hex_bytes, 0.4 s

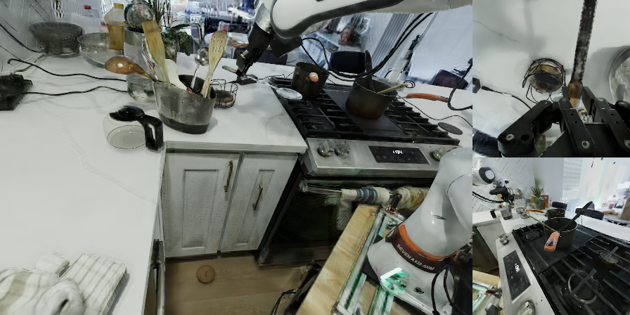R 62 262 789, -26 92 30, -56 11 -82, 21. Camera 451, 10 63 77, 99 -16 0

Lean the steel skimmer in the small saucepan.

6FF5417518597848A0FFE
